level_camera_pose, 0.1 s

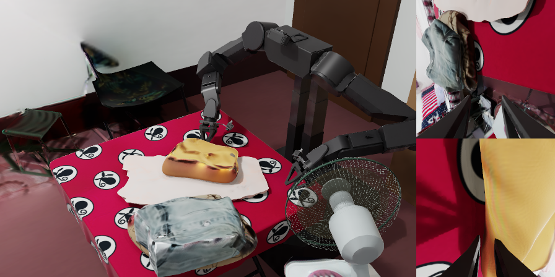R -11 1184 1699, -20 79 -58, -24 -61 -75, 17. L 296 1113 1333, -74 62 -26, 59 79 20, 39. Camera 1230, 0 56 83, 100 0 0
R497796675480579442476439425017 L574778583426562474559579520039

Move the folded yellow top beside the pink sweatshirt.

R498791678480579441477438425032 L574778583426562474559578520038
